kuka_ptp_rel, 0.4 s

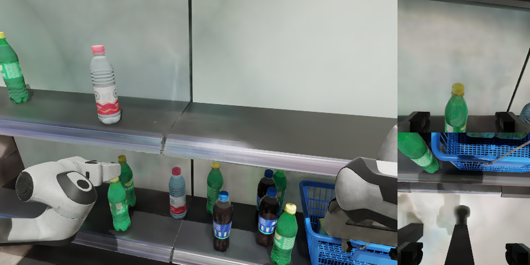R joints 0 -39 -1 -159 -1 119 44, 326 -254 307, -1 0 -100, 1 -100 0, 78. L joints -67 -57 96 -148 3 203 103, 522 492 284, 92 -9 -37, -7 -99 8, 62. Camera -120 15 774, 87 20 -45, 22 -98 0

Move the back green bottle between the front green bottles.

L: PTP_REL {A1 -11.66, A2 -2.39, A3 6.10, A4 9.70, A5 0.29, A6 -0.04, A7 1.51}
